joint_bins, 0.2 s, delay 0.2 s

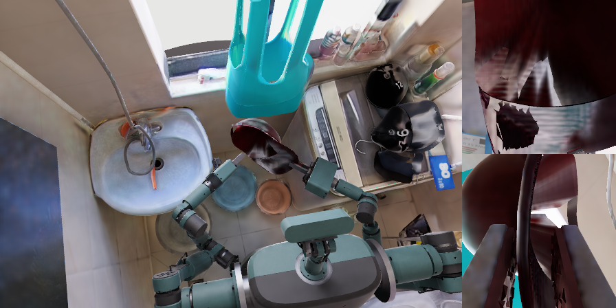R joints 119 -111 60 123 21 -58 2, 366 -68 993, 62 78 -9, -62 55 56, 11. L joints -126 -114 131 -149 -2 106 -67, 402 132 1033, 56 -73 -40, 11 -41 91, 60. Camera 158 193 2127, 24 -4 -97, -17 -99 0

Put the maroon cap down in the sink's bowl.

128 128 128 128 128 128 128 0 149 129 153 132 164 105 141 176
